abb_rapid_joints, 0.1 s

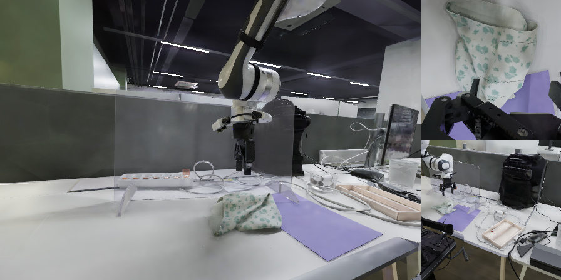R joints -8 21 6 -125 1 137 103, 518 -14 126, -15 4 -99, 94 -29 -16, 88. Camera 50 316 290, 91 -40 -10, -40 -92 5
MoveAbsJ [-7.6,20.8,5.5,-125.3,0.7,137.3,103.4], vmax, fine, tool0;
g_MoveTo 88.2;

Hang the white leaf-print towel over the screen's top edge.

MoveAbsJ [-7.5,21.2,5.4,-125.0,0.9,137.4,103.4], vmax, fine, tool0;
